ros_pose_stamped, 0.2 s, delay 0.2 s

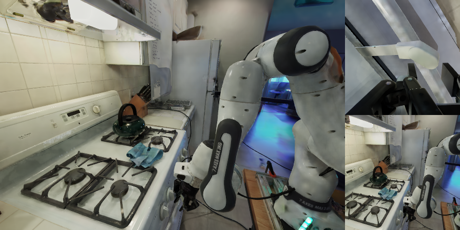R 450 85 -125, 31 1 -95, -80 54 -26, 34. Camera 358 522 451, 29 -90 -33, -95 -32 4
pose: {position: {x: 0.4497, y: 0.0851, z: -0.1253}, orientation: {x: -0.476, y: 0.865, z: -0.073, w: 0.140}}
gripper: {position: 0.0344}

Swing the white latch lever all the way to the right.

pose: {position: {x: 0.4297, y: 0.0451, z: -0.1243}, orientation: {x: -0.574, y: 0.804, z: -0.084, w: 0.130}}
